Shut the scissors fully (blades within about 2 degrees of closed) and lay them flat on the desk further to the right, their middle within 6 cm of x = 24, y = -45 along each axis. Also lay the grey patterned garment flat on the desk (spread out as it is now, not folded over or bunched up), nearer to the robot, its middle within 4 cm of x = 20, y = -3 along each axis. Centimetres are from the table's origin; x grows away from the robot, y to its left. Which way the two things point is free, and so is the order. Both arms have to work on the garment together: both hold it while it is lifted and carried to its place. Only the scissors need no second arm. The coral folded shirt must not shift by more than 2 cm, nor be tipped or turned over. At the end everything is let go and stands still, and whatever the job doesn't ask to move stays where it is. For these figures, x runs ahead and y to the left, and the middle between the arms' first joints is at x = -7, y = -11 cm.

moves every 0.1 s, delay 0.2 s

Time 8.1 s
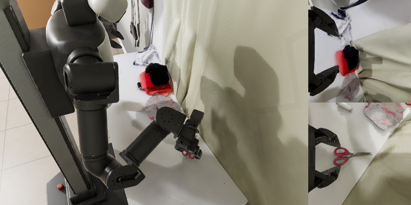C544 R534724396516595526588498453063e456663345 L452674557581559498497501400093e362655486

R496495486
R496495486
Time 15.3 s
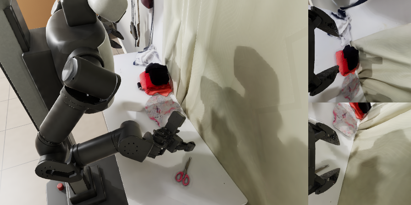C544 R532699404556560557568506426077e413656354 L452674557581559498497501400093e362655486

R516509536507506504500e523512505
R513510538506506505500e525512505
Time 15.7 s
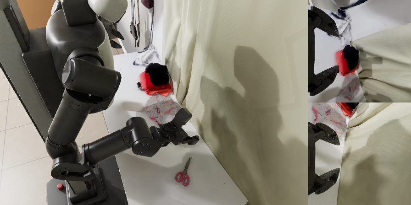C544 R540702417561556556558517420077e421661356 L452674557581559498497501400093e362655486

R502515539501503508500e528510507
R498515538500502508500e529509507
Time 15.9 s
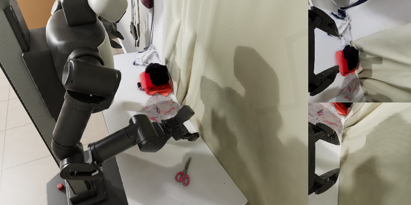C544 R542705424561558555553522418077e426663357 L452674557581559498497501400093e362655486

R494515536498501508500e528508507
R490516532496500508500e528507507
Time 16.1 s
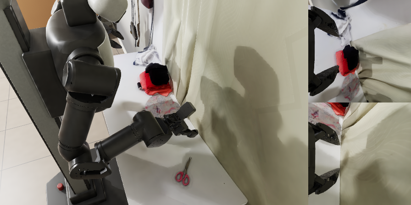C544 R542708431559561553549525417077e432665358 L452674557581559498497501400093e362655486

R488515530495499508500e527505507
R486515525494498507500e527504506
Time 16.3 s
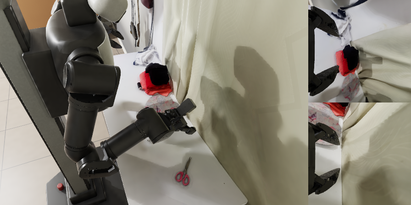C544 R540712437555566551546527415077e437667359 L452674557581559498497501400093e362655486

R486513522493497506500e525503506
R485512517492496505500e524502506
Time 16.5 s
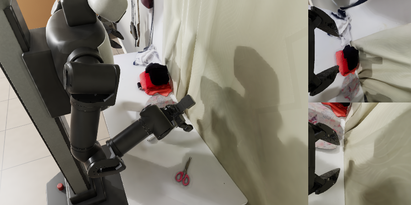C544 R538715442551571548545526414077e442668361 L452674557581559498497501400093e362655486

R486510514491496504500e523501506
R487509509491496504500e521501505
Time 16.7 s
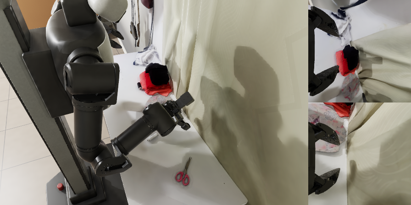C544 R535718446547576545545523414077e447668362 L452674557581559498497501400093e362655486

R489507507492496503500e519500505
R492505504492496501500e516500504
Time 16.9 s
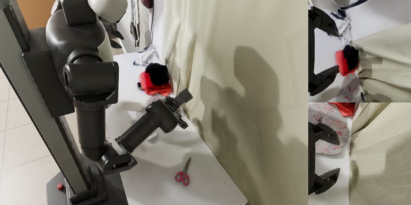C544 R532721448544580541546519413077e451668363 L452674557581559498497501400093e362655486

R492505503493496501500e514499503
R493503502495497501500e511499502
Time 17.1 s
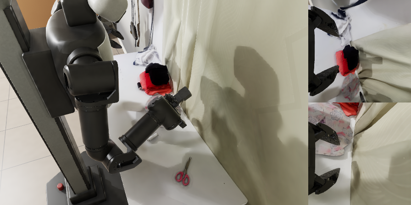C544 R530722449541583537548515413077e455668364 L452674557581559498497501400093e362655486

R496502500496498501500e508499501
R497501501e505500501
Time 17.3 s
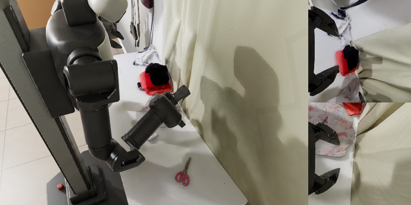C544 R528723449540585534550511414077e457668364 L452674557581559498497501400093e362655486

Re502500501
hold
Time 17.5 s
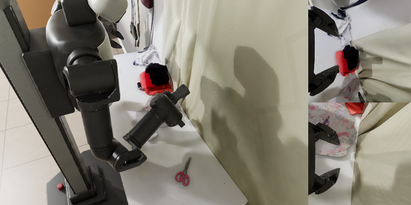C544 R528723449539586533550510414077e459668364 L452674557581559498497501400093e362655486

hold
hold
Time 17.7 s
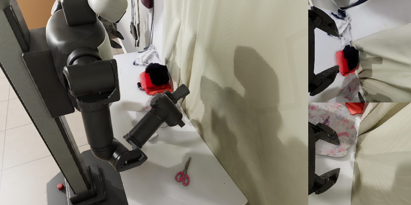C544 R527723449539586532551509414077e459668365 L452674557581559498497501400093e362655486

hold
L503500499e501501501
L511501496500503499500e503502504
L523502491501507498500e507505509
L534503486501511497500e512507513
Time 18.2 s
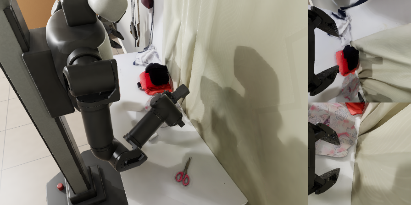C544 R527723449539586532551509414077e459668365 L453674557581559498496501400093e363655487

L544504480501514496500e516509517
L551504474502517495500e519509520
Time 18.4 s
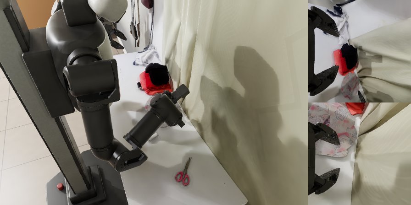C544 R527723449539586532551509414077e459668365 L458674555581558494491502400093e364656488

L557504467503520495500e522509523
L560504460504523495500e525509526
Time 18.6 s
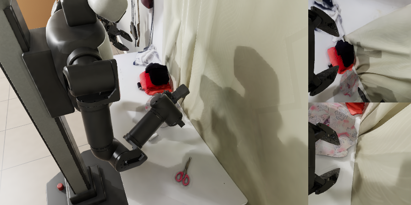C544 R527723449539586532551509414077e459668365 L467675551582555486481504402093e368658492

L560504452505525496500e527507528
L557506446506526497500e529506528
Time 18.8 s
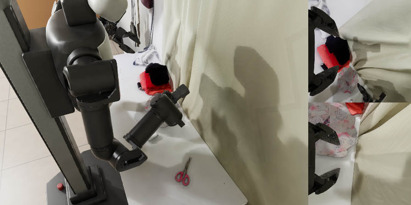C544 R527723449539586532551509414077e459668365 L478676545581553476467507406093e372659496

L552509441507528497500e530504529
L545512437509529498500e531501529
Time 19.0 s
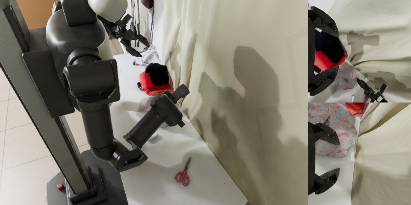C544 R527723449539586532551509414077e459668365 L490677535577552464452512413093e377661502

L537517436510529500500e531498529
L527520437511529500500e530496529
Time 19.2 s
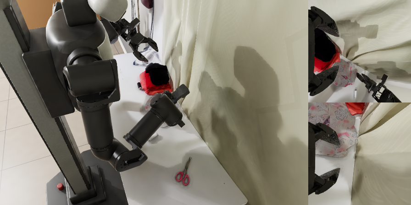C544 R527723449539586532551509414077e459668365 L500679523570553453436518425093e383661507

L516526441513530501500e529493528
L505532447514529503500e527491527
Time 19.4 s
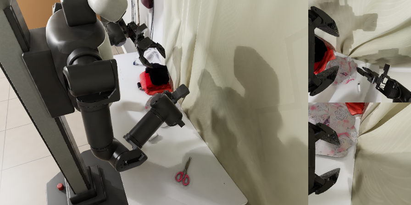C544 R527723449539586532551509414077e459668365 L507682511560557444423523441093e389661513

L496537455514528504500e525489526
L487540464514526505500e522488524
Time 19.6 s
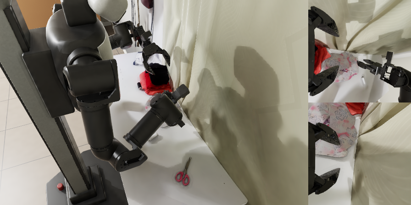C544 R527723449539586532551509414077e459668365 L509687499547563438412528461093e395659519

L480542475514524506500e520487522
L475542484514523506500e517486521
